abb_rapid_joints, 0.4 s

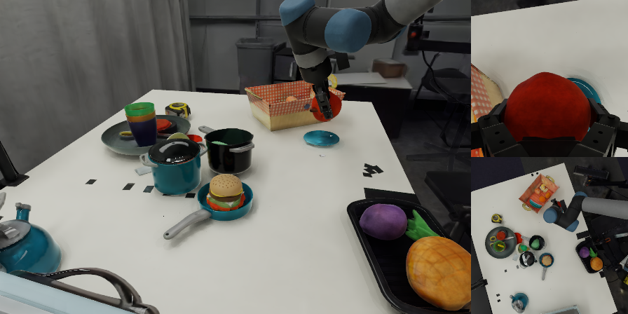R joints -226 -60 100 -131 -120 132, 435 -440 110, -35 -36 -87, -8 93 -35, 72. Camera 507 404 403, 19 -85 -49, -98 -21 -1
MoveAbsJ [-226.3,-59.8,99.9,-131.3,-120.0,132.4], vmax, fine, tool0;
g_MoveTo 72.0;

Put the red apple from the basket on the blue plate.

MoveAbsJ [-226.3,-57.1,100.7,-134.5,-120.0,132.4], vmax, fine, tool0;
g_MoveTo 31.9;
